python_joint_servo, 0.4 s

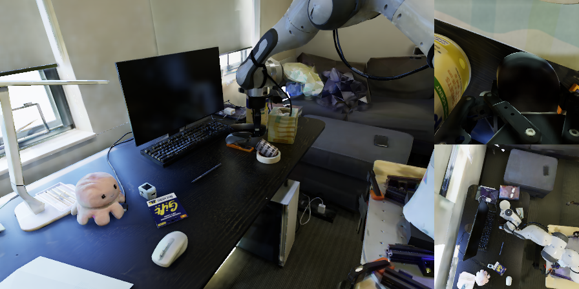R joints -26 53 -7 -83 12 135 -65, 604 -369 45, -1 3 -100, -46 89 3, 72. Camera 183 612 521, 49 -75 -45, -85 -52 -6
arm.servo_j([-0.450, 0.931, -0.127, -1.453, 0.201, 2.357, -1.131])
arm.gripper.move(0.072)

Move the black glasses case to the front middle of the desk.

arm.servo_j([-0.446, 0.910, -0.131, -1.473, 0.185, 2.345, -1.125])
arm.gripper.move(0.055)
